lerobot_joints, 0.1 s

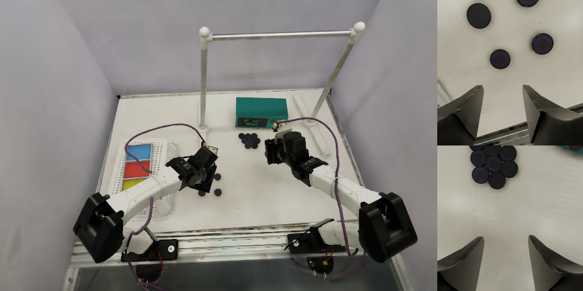R joints 22 75 39 0 4 3, 339 -179 113, 77 24 -59, 30 -96 0, 50. L joints -45 81 56 -43 -9 -23, 214 111 96, 37 -15 -92, -34 -94 1, 41. Camera -112 48 926, 52 -1 -86, -4 -100 -1
{"right_j1.pos": 21.9, "right_j2.pos": 74.5, "right_j3.pos": 39.2, "right_j4.pos": -0.3, "right_j5.pos": 3.7, "right_j6.pos": 2.8, "right_grip.pos": 58, "left_j1.pos": -45.1, "left_j2.pos": 81.3, "left_j3.pos": 55.9, "left_j4.pos": -43.0, "left_j5.pos": -9.3, "left_j6.pos": -23.3, "left_grip.pos": 48}

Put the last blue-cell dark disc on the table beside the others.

{"right_j1.pos": 21.9, "right_j2.pos": 74.5, "right_j3.pos": 39.2, "right_j4.pos": -0.3, "right_j5.pos": 3.7, "right_j6.pos": 2.8, "right_grip.pos": 58, "left_j1.pos": -46.2, "left_j2.pos": 78.7, "left_j3.pos": 57.5, "left_j4.pos": -49.6, "left_j5.pos": -9.8, "left_j6.pos": -24.9, "left_grip.pos": 48}
